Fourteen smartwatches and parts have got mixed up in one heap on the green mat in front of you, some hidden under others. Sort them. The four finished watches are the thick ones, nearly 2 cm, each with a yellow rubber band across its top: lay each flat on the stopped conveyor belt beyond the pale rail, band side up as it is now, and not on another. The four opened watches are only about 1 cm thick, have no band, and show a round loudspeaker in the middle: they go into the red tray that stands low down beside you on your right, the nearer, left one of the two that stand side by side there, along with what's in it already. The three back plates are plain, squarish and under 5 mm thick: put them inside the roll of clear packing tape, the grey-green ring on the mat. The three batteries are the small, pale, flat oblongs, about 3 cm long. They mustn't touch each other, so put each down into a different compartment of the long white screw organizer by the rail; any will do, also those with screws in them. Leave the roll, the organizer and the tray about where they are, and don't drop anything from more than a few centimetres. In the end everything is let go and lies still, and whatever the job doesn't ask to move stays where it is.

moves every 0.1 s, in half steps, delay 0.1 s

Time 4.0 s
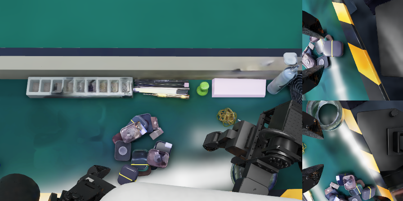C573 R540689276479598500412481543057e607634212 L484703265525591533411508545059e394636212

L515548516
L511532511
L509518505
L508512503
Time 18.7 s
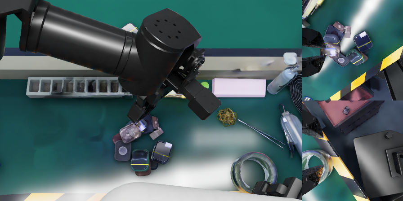C573 R566693252493600499416495554060e624609190 L492695298467589468437454437015e441600307

R434466604504486516500
R442472598505488513500
R457482571504492511495
R472488550501496508495
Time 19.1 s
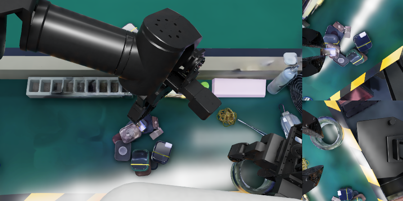C573 R554688269482598500412484545060e619618206 L492695298467589468437454437015e442599307

R486494525 Le503488503
R497496510 Le503488503
hold
hold
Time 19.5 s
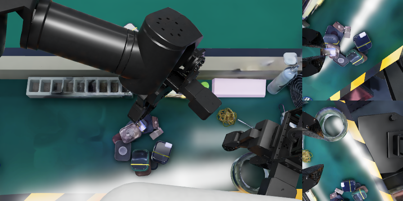C573 R550686275479598500412481544056e617620212 L492695298467589468437454437015e442598307

hold
hold
hold
hold
